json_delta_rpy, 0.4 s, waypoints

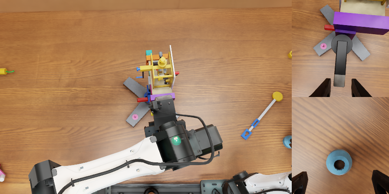R 160 -495 77, 25 14 -96, 59 -81 3, 77. L 183 -11 231, 55 10 -83, 18 -98 0, 25. Camera 21 36 913, 34 -1 -94, -2 -100 0

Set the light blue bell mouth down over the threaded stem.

{"right": {"position": {"x": -8.5, "y": -7.5, "z": -14.2}, "rotation": {"roll": 0.5, "pitch": 2.4, "yaw": -0.4}, "grip": 0.81}, "left": {"position": {"x": 0.0, "y": 0.0, "z": 0.1}, "grip": 0.25}}
